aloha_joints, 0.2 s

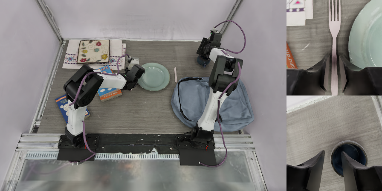R joints -13 125 92 -5 -3 9, 571 -420 75, 78 -12 -61, -27 -95 -16, 39. L joints -43 116 67 1 -35 -26, 393 45 17, 78 5 -62, -2 -99 -10, 20. Camera -184 -14 863, 47 -2 -88, 0 -100 2
[-0.757, 2.030, 1.166, 0.014, -0.616, -0.453, 0.23, -0.218, 2.182, 1.609, -0.082, -0.053, 0.162, 0.45]

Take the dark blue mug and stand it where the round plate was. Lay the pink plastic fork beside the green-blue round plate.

[-0.762, 1.952, 1.231, -0.155, -0.640, -0.466, 0.23, -0.221, 2.086, 1.641, -0.240, -0.058, 0.151, 0.57]
